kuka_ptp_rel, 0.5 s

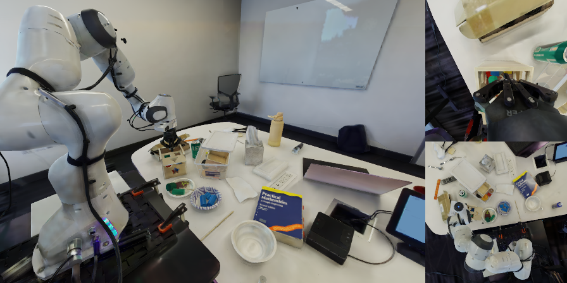R joints 69 45 -28 -117 50 153 115, 455 358 123, 2 8 -100, 92 -39 -1, 0. Camera 0 -485 631, 62 65 -44, 72 -70 -2

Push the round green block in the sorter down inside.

PTP_REL {A1 0.89, A2 -4.34, A3 -4.18, A4 -7.39, A5 -2.43, A6 -0.37, A7 -2.64}
